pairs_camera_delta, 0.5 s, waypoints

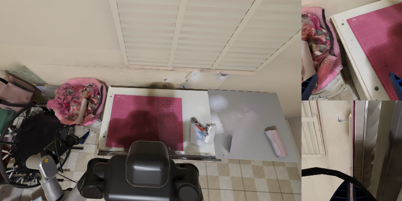R 146 446 1089, -10 -91 40, -1 40 92, 3. L -450 185 947, 34 -43 84, 91 39 -17, 102. Camera 1178, 1 -40 -92

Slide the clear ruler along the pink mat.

R: position x=+2 y=+9 z=-3 rotation rx=-0.1 ry=+0.1 rz=+0.0 grip=-3
